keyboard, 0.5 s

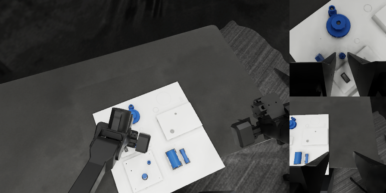R 298 581 198, -19 84 50, 94 0 35, 50. L -77 750 201, 12 90 42, 96 -1 -27, 23. Camera 789, -1 90 43, 100 1 0

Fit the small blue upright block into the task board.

L> a35 r16 w6 k1 q24
